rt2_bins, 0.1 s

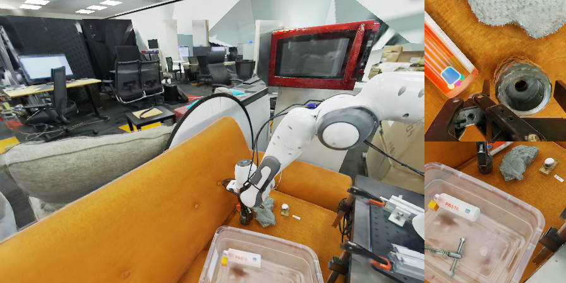R 579 17 38, -8 0 -100, -77 64 6, 74. Camera 329 588 846, 54 -68 -49, -79 -61 -3

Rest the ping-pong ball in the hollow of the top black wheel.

0 126 126 137 128 128 128 28
